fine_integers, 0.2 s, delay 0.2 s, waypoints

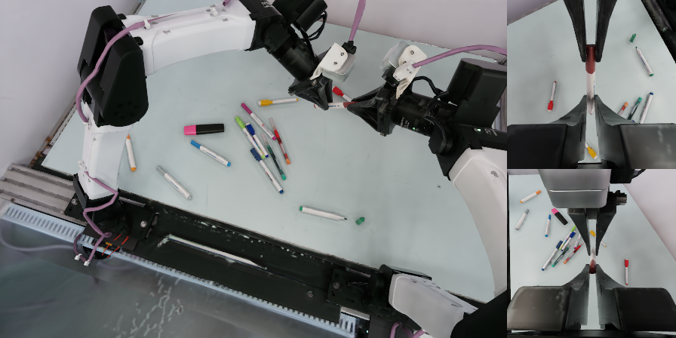R 309 -147 226, 36 89 -29, 93 -32 16, 11. L 333 -100 178, -20 -83 -51, -93 32 -16, 11. Camera -80 -67 712, 38 12 -92, 30 -96 0
30896,-14729,22577,-16641,-13392,-13861,1077,33344,-10005,17777,12227,-18874,8819,1138

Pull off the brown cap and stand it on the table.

30053,-16008,25907,-16578,-13440,-13899,0,33606,-6904,12320,13499,-18197,7434,0
